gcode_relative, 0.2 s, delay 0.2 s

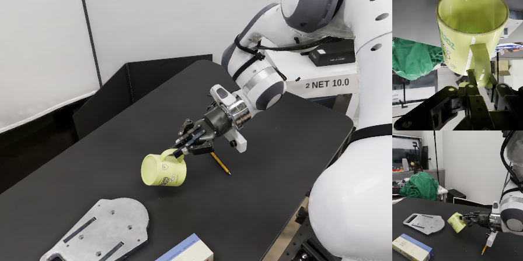R 525 -186 144, 37 86 -34, -91 41 4, 18. Camera 58 344 851, 45 -59 -67, -80 -60 0

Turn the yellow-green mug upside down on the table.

G91 G1 X0.8 Y-0.1 Z0.4 A-0.2 B-0.1 C-0.1 S0.1
